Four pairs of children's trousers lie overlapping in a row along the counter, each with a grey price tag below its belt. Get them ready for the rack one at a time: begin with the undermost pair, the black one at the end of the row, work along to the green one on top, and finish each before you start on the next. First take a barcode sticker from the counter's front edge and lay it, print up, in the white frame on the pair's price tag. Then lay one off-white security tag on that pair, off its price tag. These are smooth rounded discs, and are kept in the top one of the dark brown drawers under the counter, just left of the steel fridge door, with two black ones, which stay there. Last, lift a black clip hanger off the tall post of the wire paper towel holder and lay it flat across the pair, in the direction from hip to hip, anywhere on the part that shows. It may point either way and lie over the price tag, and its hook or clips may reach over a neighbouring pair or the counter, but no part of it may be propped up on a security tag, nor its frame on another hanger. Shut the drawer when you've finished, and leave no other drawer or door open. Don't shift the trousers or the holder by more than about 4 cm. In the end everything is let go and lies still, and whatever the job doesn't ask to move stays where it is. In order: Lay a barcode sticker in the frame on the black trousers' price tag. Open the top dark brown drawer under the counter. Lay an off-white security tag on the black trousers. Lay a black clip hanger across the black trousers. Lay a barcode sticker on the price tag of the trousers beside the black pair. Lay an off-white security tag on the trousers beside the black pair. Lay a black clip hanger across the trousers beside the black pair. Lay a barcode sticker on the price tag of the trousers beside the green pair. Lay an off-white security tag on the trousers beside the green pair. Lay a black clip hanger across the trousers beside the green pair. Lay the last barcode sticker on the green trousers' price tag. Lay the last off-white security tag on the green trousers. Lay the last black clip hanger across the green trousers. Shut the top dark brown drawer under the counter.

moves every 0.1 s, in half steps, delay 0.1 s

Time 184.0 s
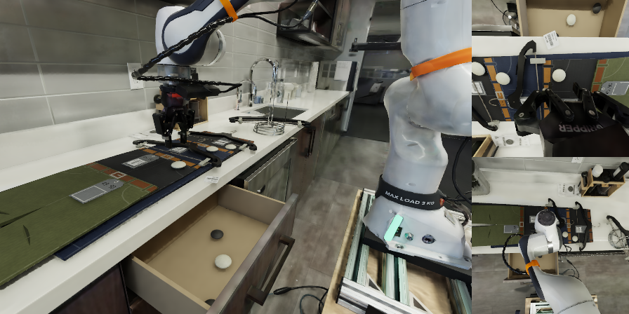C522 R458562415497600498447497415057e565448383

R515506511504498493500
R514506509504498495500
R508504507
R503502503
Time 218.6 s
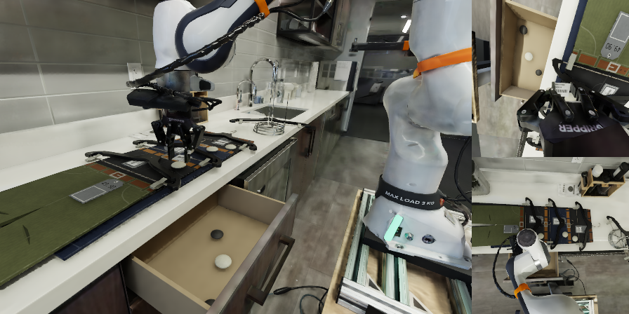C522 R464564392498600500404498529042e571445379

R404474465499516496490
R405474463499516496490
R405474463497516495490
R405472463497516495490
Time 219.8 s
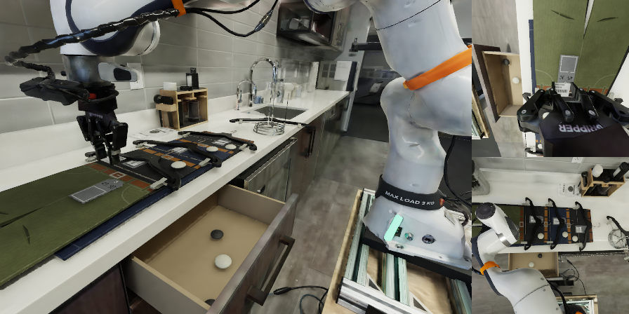C522 R427558375499600501412498547042e545465374

R464478493497508497490
R469476492499508497490
R473476493499506497490
R477476493499506496490
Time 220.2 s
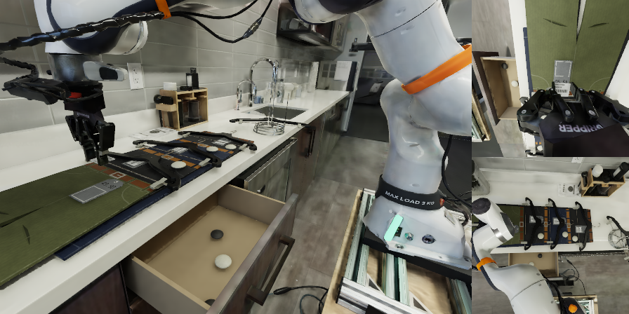C522 R422558373498600501413498549042e541470373

R479478493499506496490
R478478495499506497490
R480478496499506497490
R486478498499504497490
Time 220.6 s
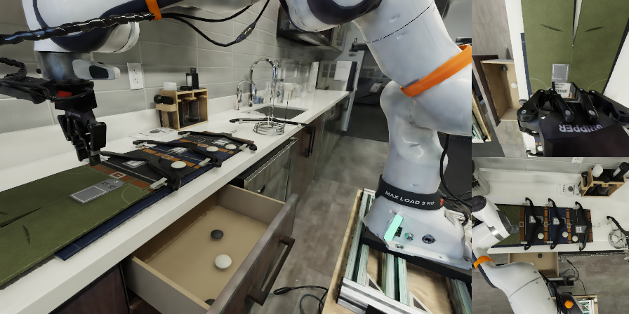C522 R419558372499600501414498550042e539474372

R494478500
R497480503
R501480504
R503478505
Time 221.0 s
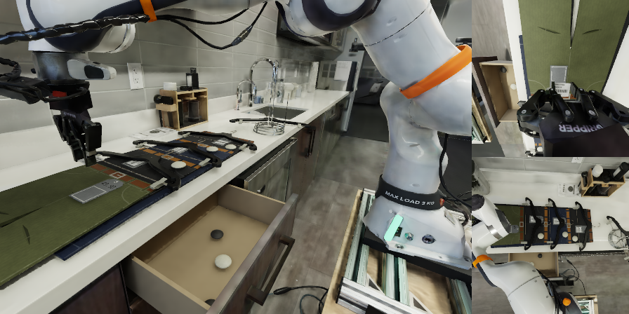C522 R417558371498600501414498550042e538476372

R503478505
R503480505
R501488504
R501496504
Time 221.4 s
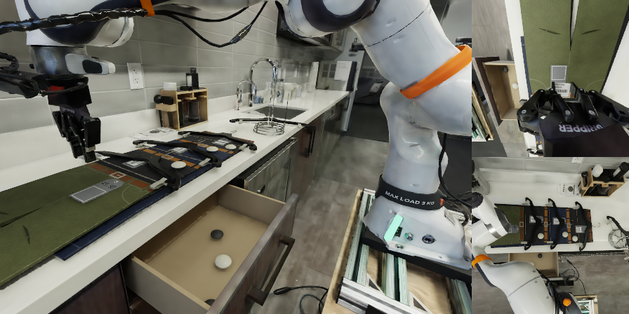C522 R417555371499600501414499551042e537476372

R501502504
R499504502
hold
hold
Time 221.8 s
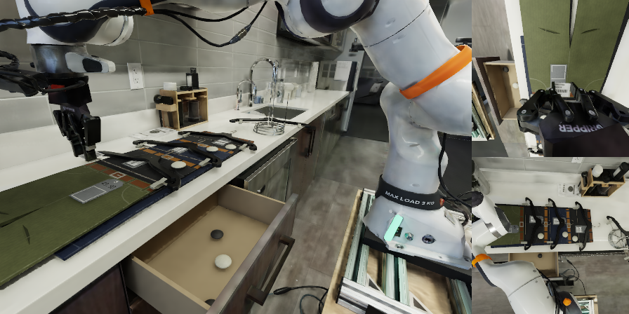C522 R417555372500600500414500552042e537476372

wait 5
R495520490
R490540480
R485560474
R478572470
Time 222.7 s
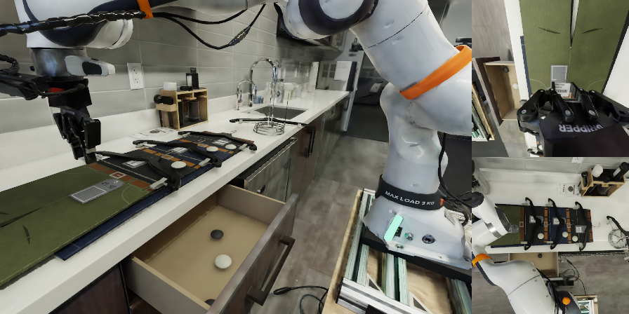C522 R418557371501600500414501552042e536478372

R476554476
R478550483
R481544488
R482542490
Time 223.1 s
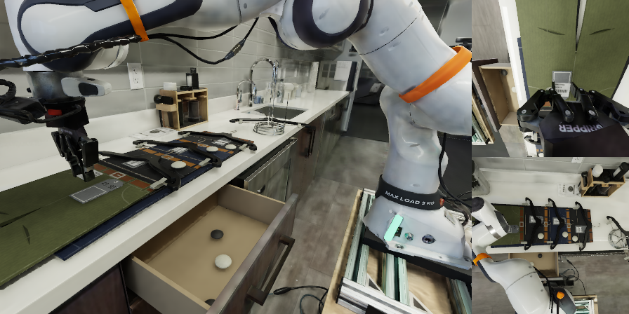C522 R417566368502600500414502552042e534482371

R484530491
R486528491
R487524494
R487524494
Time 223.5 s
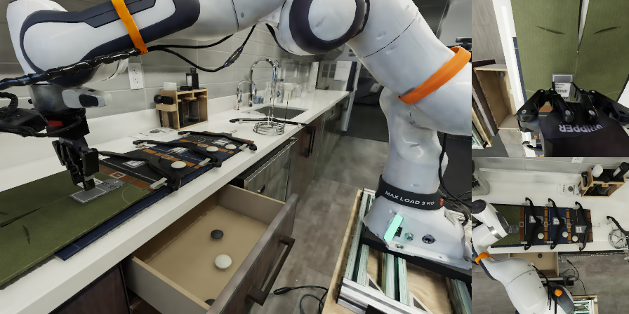C522 R416571368502600500414502552042e533484371

R489524494
R489524494
R491524495
R491522495
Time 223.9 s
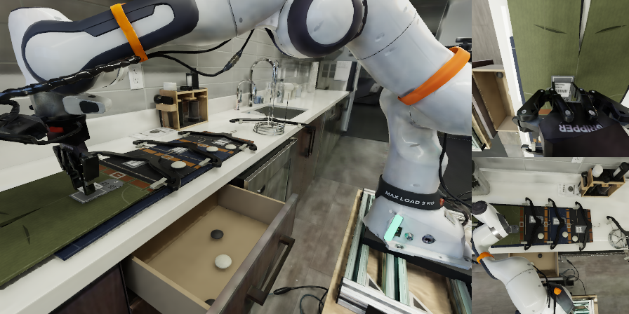C522 R415574367502600500414501552042e532486371

R491516495
R493512496
R493506496
R493504496
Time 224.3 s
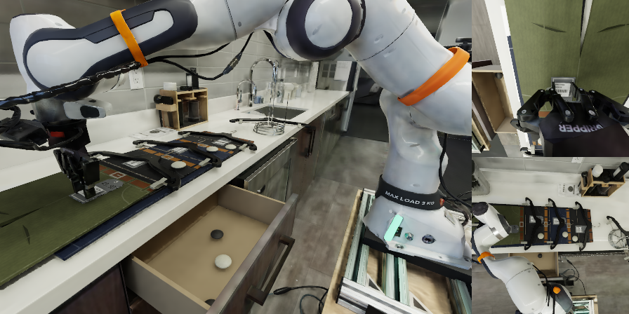C522 R415576367502600500414501552042e532487371

R494504494
R494504494
R495504494
R499504496
